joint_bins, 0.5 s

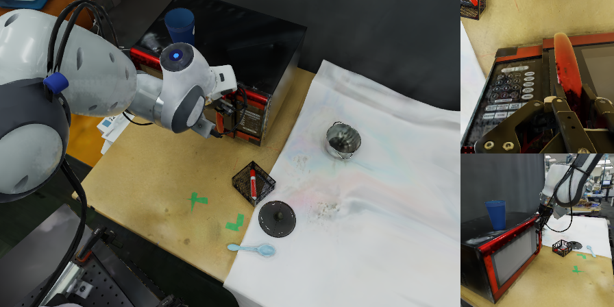R joints 13 35 -3 -115 -2 172 6, 682 117 220, 36 3 -93, -9 100 -1, 23. Camera 288 -253 966, 36 30 -89, 64 -77 0

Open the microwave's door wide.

180 104 89 84 125 138 182 1
